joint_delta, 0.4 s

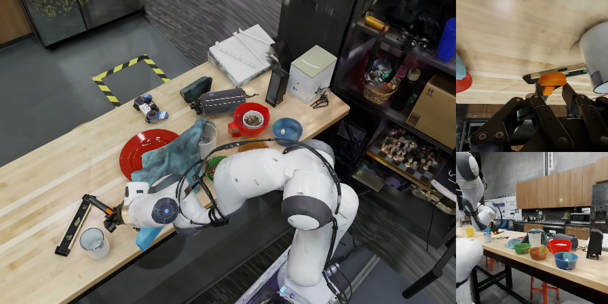R joints 23 -4 7 -135 -63 169 79, 526 339 98, 67 19 -71, -20 98 7, 35. Camera -121 493 1246, 39 -42 -82, -73 -69 0

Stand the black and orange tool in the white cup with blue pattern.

R505490500495505494496465
